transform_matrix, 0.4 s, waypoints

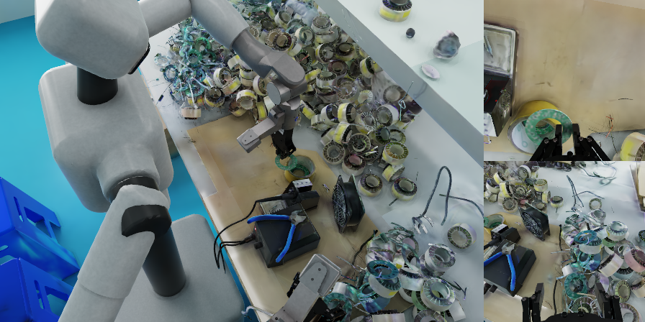R 263 -443 257, 76 30 -58, 37 -93 0, 70. L 422 2 77, 0 1 -100, -18 98 1, 14. Camera 18 -611 1018, 25 54 -80, 91 -41 0
right matrix: 0.540 0.372 0.755 0.263 0.216 -0.928 0.303 -0.443 0.814 -0.001 -0.581 0.257; gripper: 0.070
left matrix: -0.983 -0.184 0.000 0.422 -0.184 0.983 0.008 0.002 -0.002 0.008 -1.000 0.077; gripper: 0.014

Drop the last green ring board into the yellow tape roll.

left matrix: -0.982 -0.190 0.004 0.464 -0.190 0.982 0.007 -0.018 -0.005 0.006 -1.000 0.069; gripper: 0.007
